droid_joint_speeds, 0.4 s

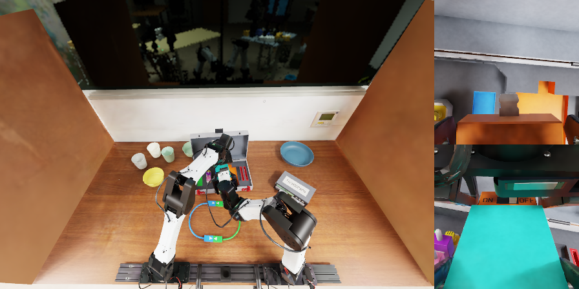R joints 44 105 45 39 35 2, 397 6 127, 95 13 -30, 18 -97 15, 71. L joints -29 129 116 -50 -10 -37, 495 21 117, 45 -5 -89, 16 -98 14, 77. Camera -75 20 878, 68 2 -74, 1 -100 -2

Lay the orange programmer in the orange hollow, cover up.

[0.00, 0.00, 0.00, 0.00, 0.01, 0.00, 0.68, 0.00, 0.00, 0.00, 0.00, 0.00, 0.00, 0.19]
